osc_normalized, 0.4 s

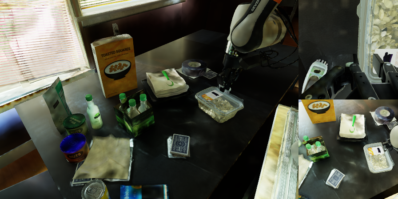R 335 -236 91, 2 4 -100, 40 92 4, 29. Camera 203 501 549, 49 -63 -60, -81 -58 -5

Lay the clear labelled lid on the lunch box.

[0.136, 0.286, 0.254, -0.033, 0.011, -0.008, 0.35]
